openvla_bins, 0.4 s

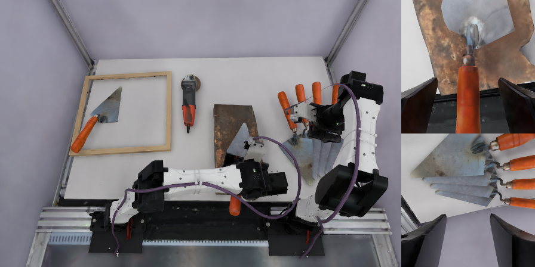R 405 -8 850, -13 31 94, 17 -93 33, 61. L 124 144 870, 1 -21 98, 97 25 4, 86. Camera 964, -3 -47 -88

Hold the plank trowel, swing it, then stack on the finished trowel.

128 128 128 128 128 128 175 115 92 118 134 138 120 254
